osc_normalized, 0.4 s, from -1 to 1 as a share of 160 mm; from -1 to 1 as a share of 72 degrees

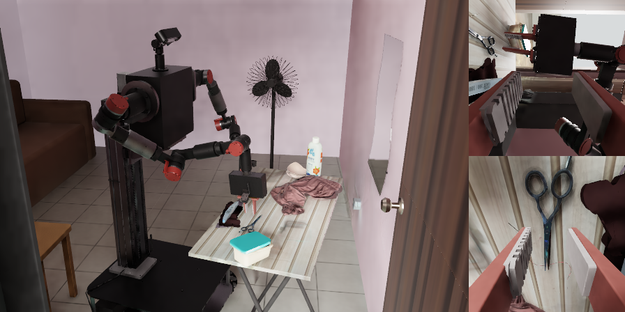R 458 -150 74, 9 5 -100, -99 10 -8, 28. L 371 29 170, 35 -94 -1, 1 -1 100, 40. Camera 950 -1673 888, -32 88 -34, 94 35 0

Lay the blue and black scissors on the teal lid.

[0.020, 0.119, 0.020, -0.022, 0.052, -0.024, 0.19, 0.000, 0.000, 0.000, 0.000, 0.000, 0.000, -0.13]
